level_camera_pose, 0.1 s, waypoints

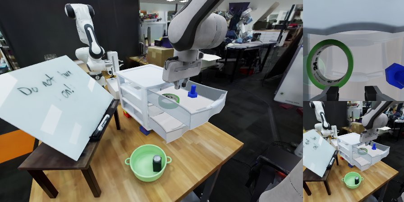R 122 228 529, -5 100 -2, 79 6 61, 32. Camera 536, -2 50 87, 100 3 0
R530557382495600498579506561032

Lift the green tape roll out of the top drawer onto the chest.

R529557383498600499579502562033
